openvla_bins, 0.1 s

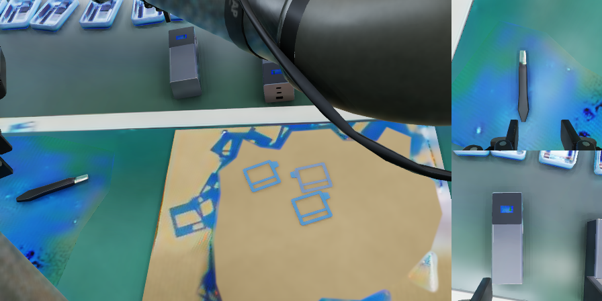R -54 -237 878, 11 42 90, 99 -15 -5, 87. L -337 12 764, 23 59 77, 29 71 -64, 45. Camera 673, -14 -63 -77

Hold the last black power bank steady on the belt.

done
